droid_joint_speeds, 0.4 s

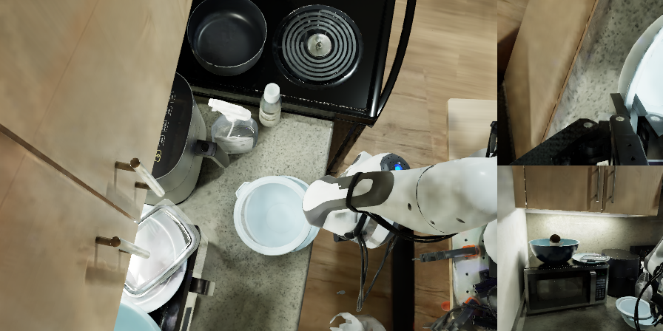R joints -4 21 4 -141 107 176 -29, 453 -64 71, 33 8 -94, 92 21 34, 7. Camera 604 160 1508, 1 -22 -98, -100 -4 -1

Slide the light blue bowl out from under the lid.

[0.00, 0.00, 0.00, 0.00, -0.01, 0.00, 0.01, 0.99]
